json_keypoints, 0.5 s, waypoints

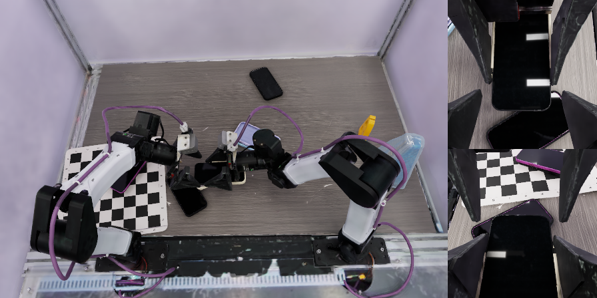R 215 82 105, 0 99 -15, 100 -1 -6, 75. L 215 111 123, -3 -88 -48, -100 0 5, 89. Camera -202 12 948, 50 3 -86, -2 -100 -4
{"right": {"points": [214.9, -37.1, 122.6, 167.7, 82.0, 107.5, 262.1, 81.2, 101.9]}, "left": {"points": [218.0, 216.1, 180.6, 160.5, 111.0, 125.7, 269.3, 110.5, 120.7]}}

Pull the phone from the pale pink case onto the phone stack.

{"right": {"points": [215.1, -34.9, 135.9, 172.9, 84.3, 121.4, 257.4, 84.1, 120.2]}, "left": {"points": [217.7, 215.1, 189.3, 161.3, 112.8, 128.0, 270.8, 112.1, 126.3]}}
